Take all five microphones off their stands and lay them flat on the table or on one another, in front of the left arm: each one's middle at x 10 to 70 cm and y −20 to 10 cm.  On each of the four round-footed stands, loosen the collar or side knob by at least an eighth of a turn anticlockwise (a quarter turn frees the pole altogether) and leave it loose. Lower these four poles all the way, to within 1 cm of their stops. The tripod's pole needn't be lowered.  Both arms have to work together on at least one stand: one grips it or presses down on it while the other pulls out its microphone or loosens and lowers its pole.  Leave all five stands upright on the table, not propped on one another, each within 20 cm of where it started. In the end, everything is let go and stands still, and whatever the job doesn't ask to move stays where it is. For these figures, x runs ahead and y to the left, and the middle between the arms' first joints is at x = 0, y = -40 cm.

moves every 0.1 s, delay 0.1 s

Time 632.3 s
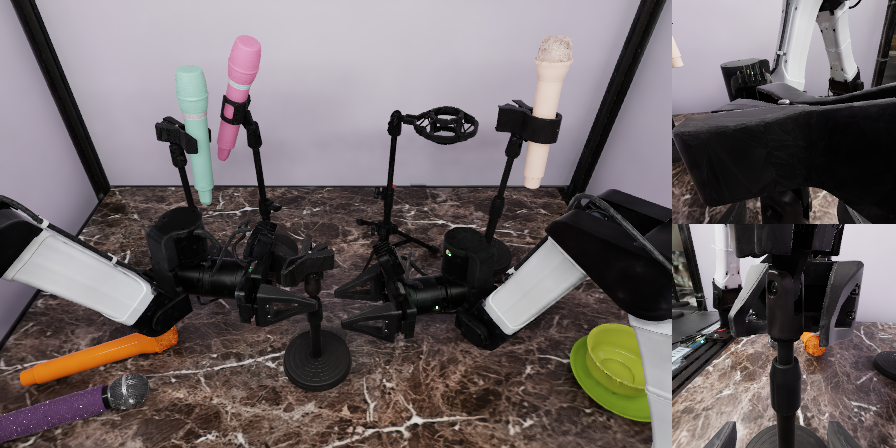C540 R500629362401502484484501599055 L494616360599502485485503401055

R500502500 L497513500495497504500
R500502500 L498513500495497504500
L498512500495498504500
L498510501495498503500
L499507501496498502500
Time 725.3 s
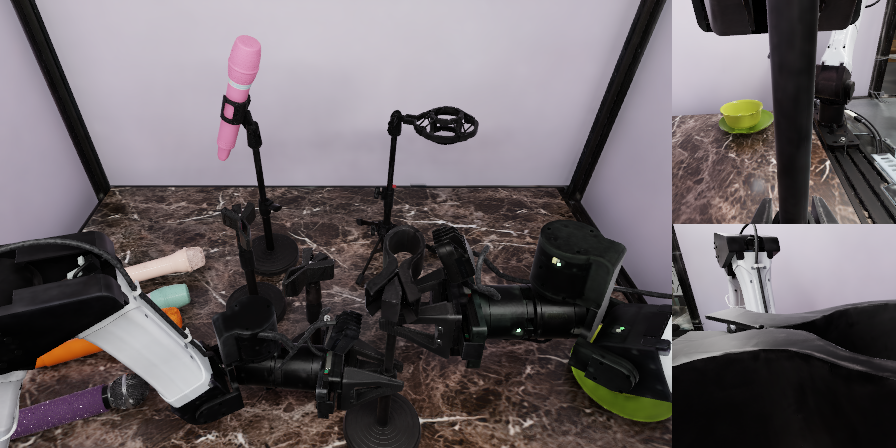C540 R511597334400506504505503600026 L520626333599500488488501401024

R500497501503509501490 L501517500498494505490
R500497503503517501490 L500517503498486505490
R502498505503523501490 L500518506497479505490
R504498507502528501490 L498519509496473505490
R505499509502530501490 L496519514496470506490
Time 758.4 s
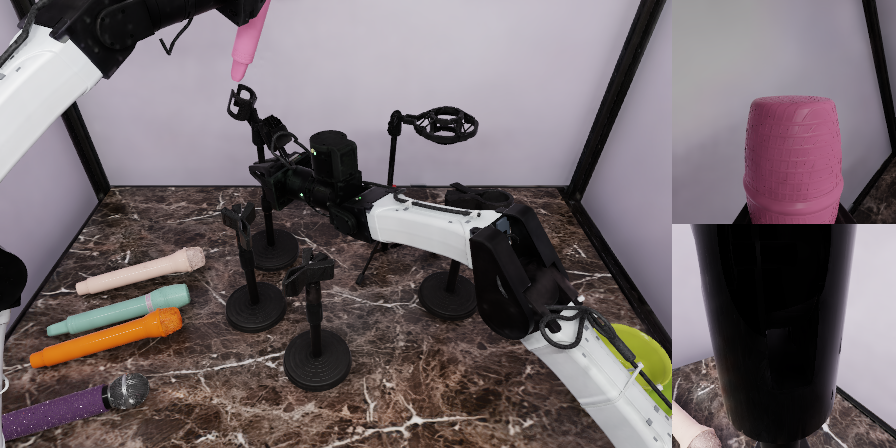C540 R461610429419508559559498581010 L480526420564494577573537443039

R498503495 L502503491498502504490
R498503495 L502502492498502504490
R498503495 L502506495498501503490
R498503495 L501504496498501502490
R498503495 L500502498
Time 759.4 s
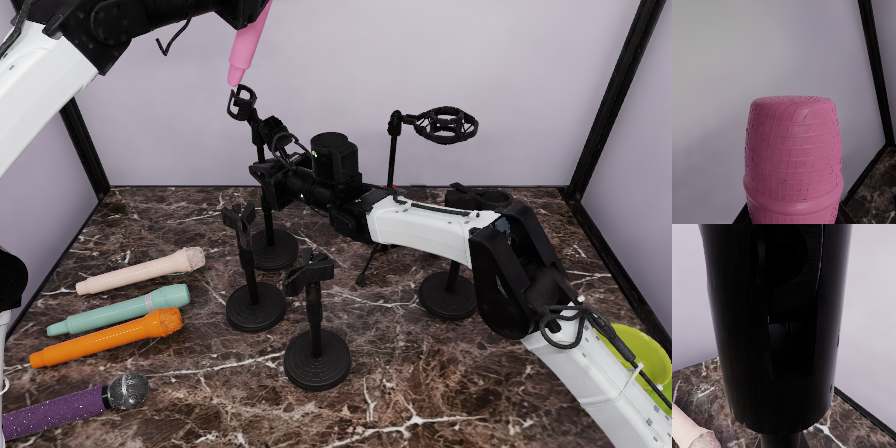C540 R461610429419507559559498581010 L481528418564498576571538441039

R498503496 L499497499
R498503496 L499498499
R498503496 L499498499
R498503496 L499498499
R498503496 L499495498
R498503496 L498493497
R498503496 L498493497
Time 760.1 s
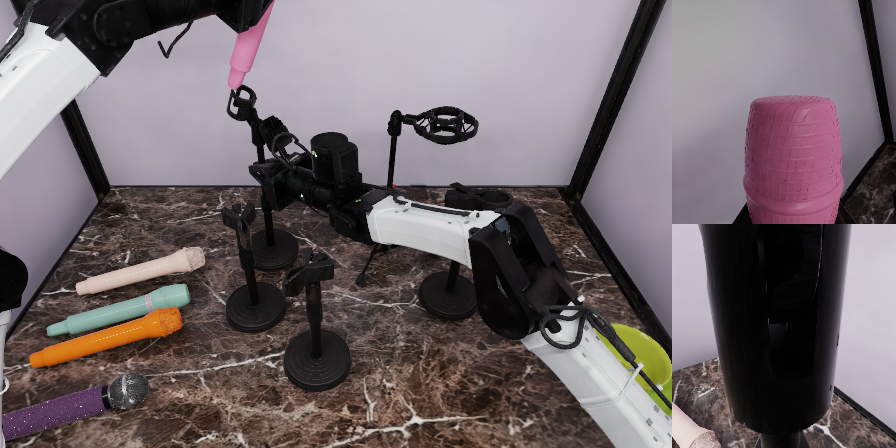C540 R461610428419507559559498581010 L481529418564500576571538441039

R498503496 L498493497
R498503496 L498494498
R498503496 L499496499
R498504496
R498503496
R498503496
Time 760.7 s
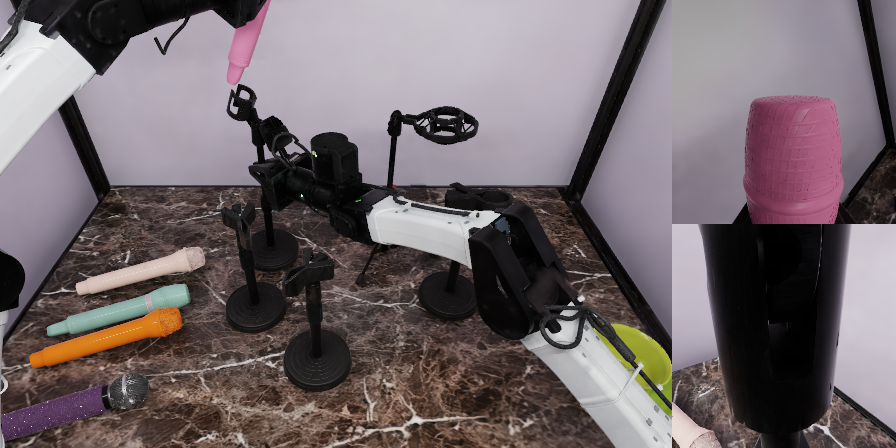C540 R461610428419506559559498581010 L480527417564498576571538441039

R498503496
R499492497500499502490 L491497491
R500482497503499504490 L482492482500502501490
R500474497504499505490 L471492473499502501490
R501467497505500506490 L463486467500503501490
R502461497506500507490 L459490470499502502490
R502461497507500507540 L465508482496503504490
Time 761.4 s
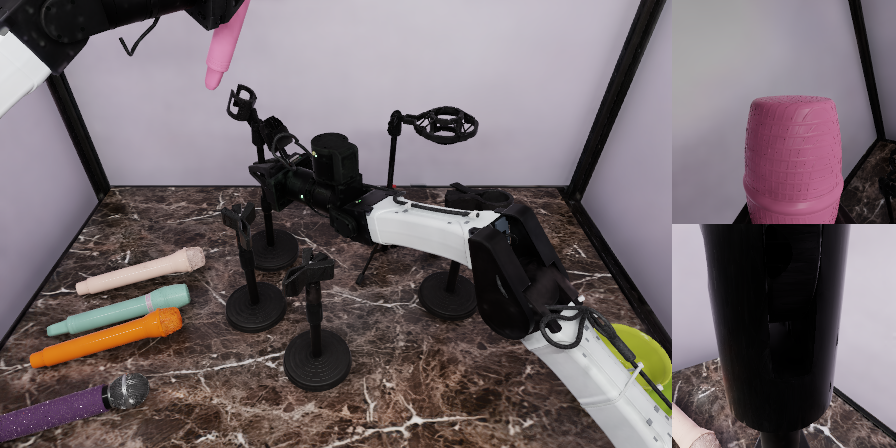C540 R461610428419506559559498581010 L473524409566499575570538439039

R502461497507500507540 L473532494491504506490
R502459497507500507539 L478554505486504509490
R502454498508500508509 L488551511487504509490
R503454499508500508505 L488550511487503509490
R503454499508500507500 L487548508488504509490
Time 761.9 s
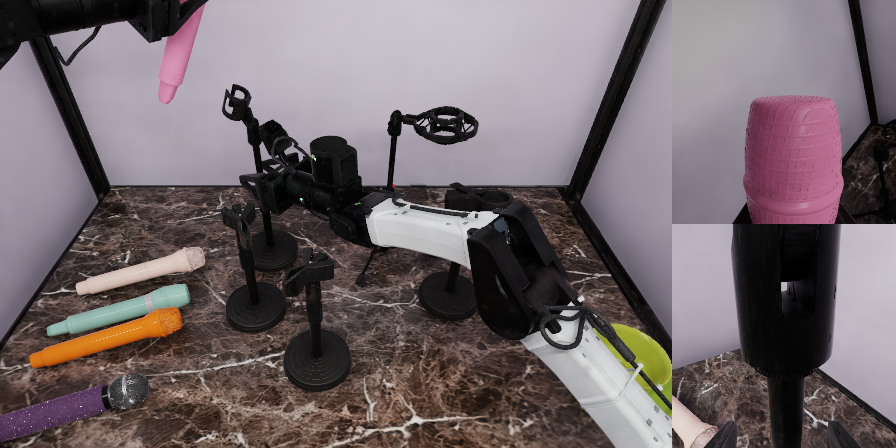C540 R460612428419507558558500582055 L460530406568506573567537435039

R503454500509501507500 L482555508486503510490
R503455500508501507500 L484548507487503508490
R504456499508501507500 L485547505487503509490
R505458499508501506500 L485547504487503509490
R505465499507501505500 L481553505486503511490
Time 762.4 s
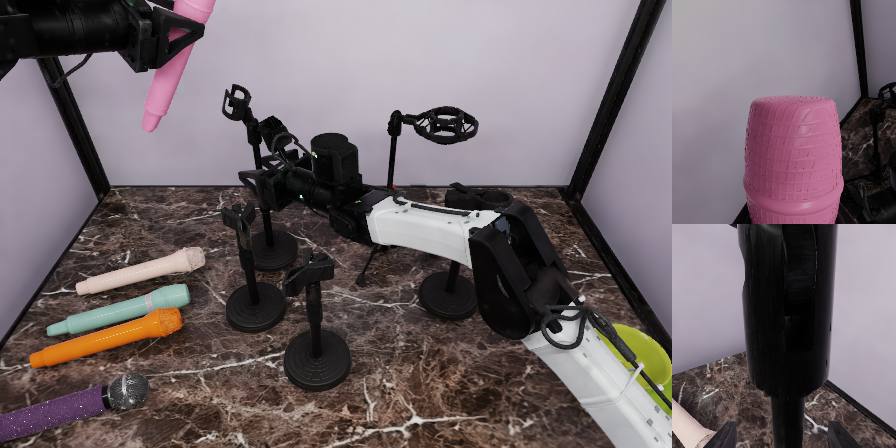C540 R460608427418504558558499582055 L454542409568519571563535430039

R504478499505501503500 L484548505487502509490
R507492498503501501500 L484550504486502510490
R509500496 L484553504486503510490
R512502495 L481559506484503511490
R510499497 L484554507485502510490
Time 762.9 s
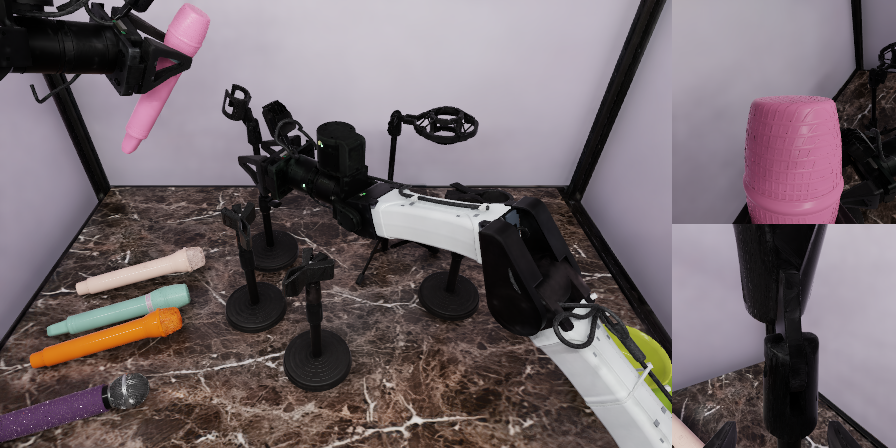C540 R462601426418499558558498582055 L447553410566531568559534427039

R512496496 L485557507484502510490
R515497495 L486563509482503511490
R518500493 L482571511480503512490
R515499496 L484564510481502510490
R513497497 L484562508481502510490
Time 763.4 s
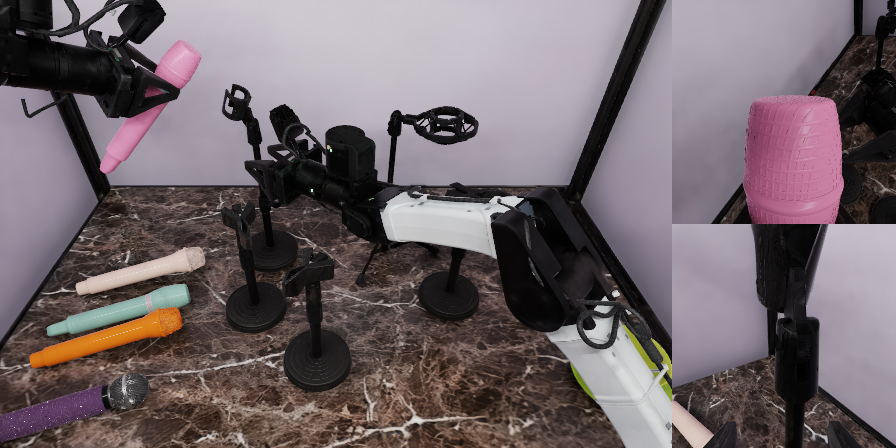C540 R465601422418500558558498582055 L440566413562545564556532423039

R512498498 L484559505482503510490
R512502497 L480561506482503511490
R510503498 L483551505484502508490
R508503501 L483550505484502508490
R507503503 L482548504484503509490
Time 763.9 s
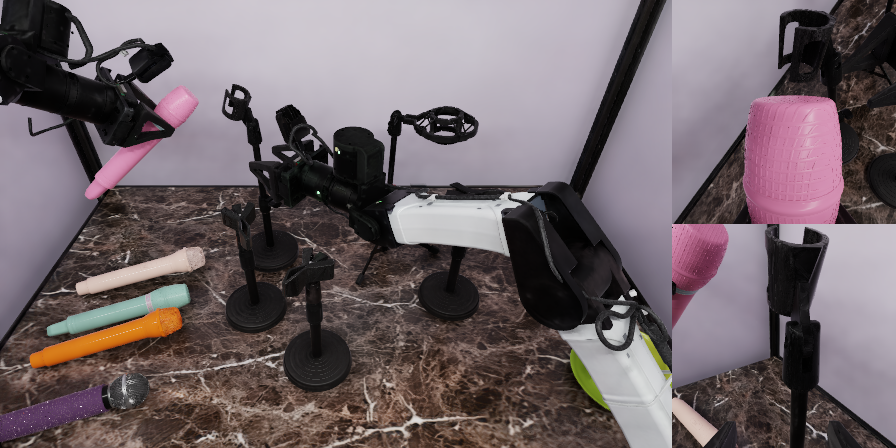C540 R468599419418498557557498582055 L433583416556561555552526419039

R506504504 L479552506483503510490
R506505504 L482547504485502508490
R506506504 L481552502484501509490
R506505504 L480552501483501510490
R505503504 L477557504482501511490
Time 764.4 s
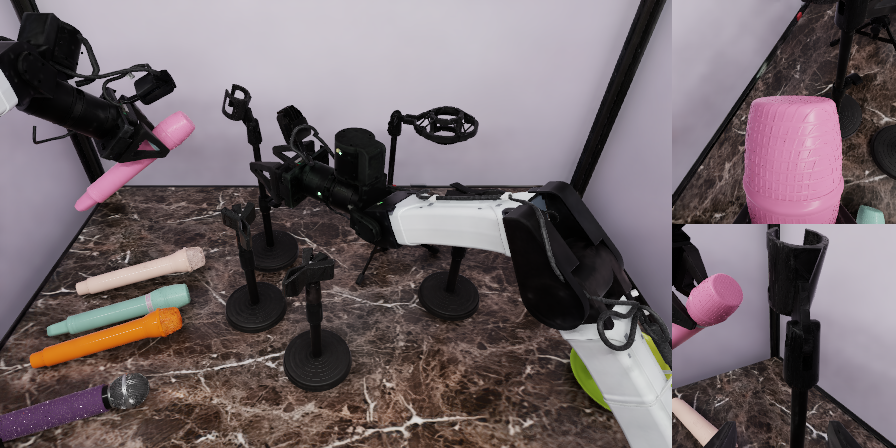C540 R468600419418498557557498582055 L428593418552570549549522416039

R503500503 L479550503484501509490
R501498501 L478553502483501509490
R500498499 L478551500483501509490
R499499499 L477554502483501510490
L481548500484501508490
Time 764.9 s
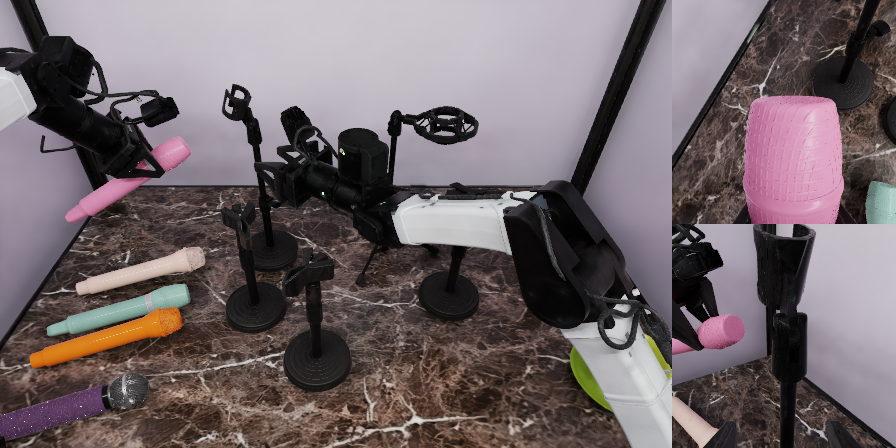C540 R469600421419498558558497581055 L421607423545580540546518413039

L480552498483501508490
L479551498483501508490
L476554500483501509490
L480547496484501507490
L480551494483501508490
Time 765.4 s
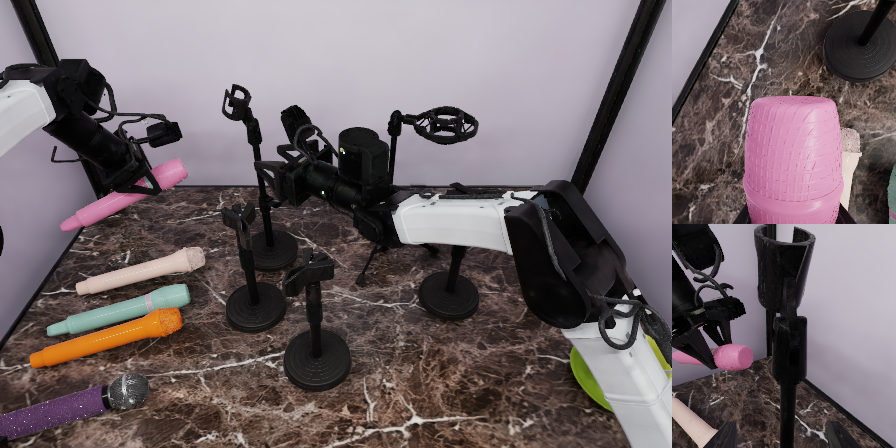C540 R469600421419498558558497581055 L416619427538586533545513412039

L480551494483501508490
L479553497484501508490
L477560498483500508490
L476564496483500508490
L480554494485500507490
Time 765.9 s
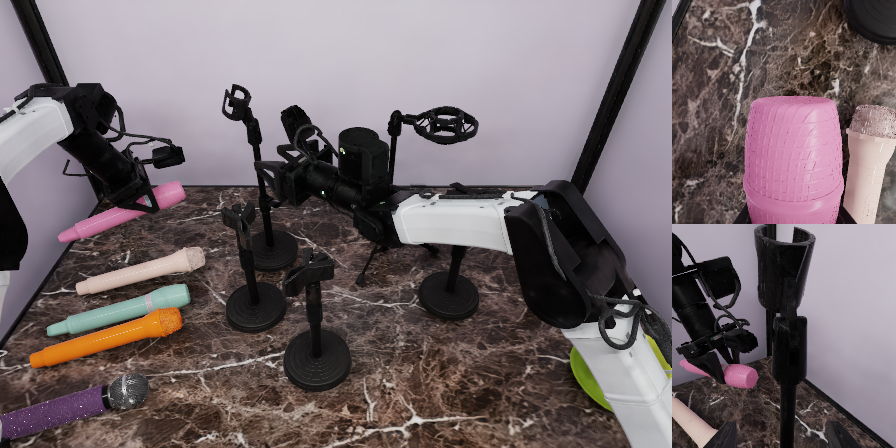C540 R469600421419498558558497581055 L410635431530592524544508411039

L485549492487500505490
L489543492489500504490
L491539494491500503490
L492541492491500502490
L493542489491501501490
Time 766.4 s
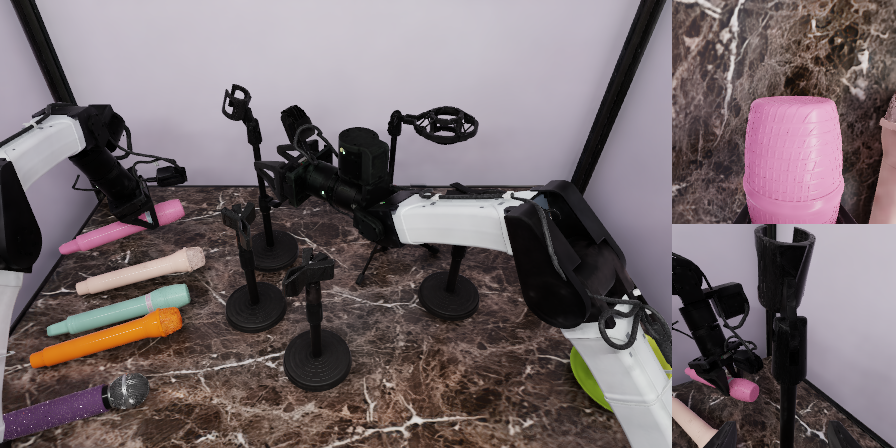C540 R469600421419498558558497581055 L407644433527594521544507411039

L494542486490501501490
L494540485490501501490
L495533487491500501490
L495533485490500501490
L495533483489500501490
